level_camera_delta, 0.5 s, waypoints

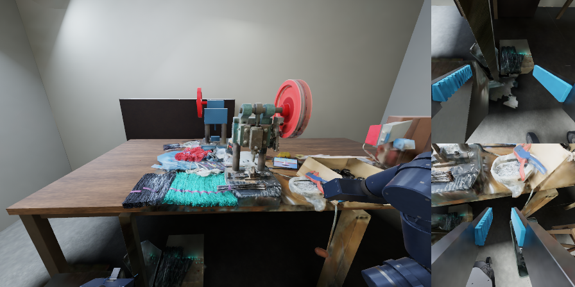R 424 344 431, 11 74 66, 99 0 -16, 27. L -396 773 437, 3 69 72, 100 -3 -2, 92. Base. Camera 463, 0 31 95, 100 -1 0

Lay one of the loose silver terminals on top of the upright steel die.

R500501500500500500499 L500501500500500500500 B514498528
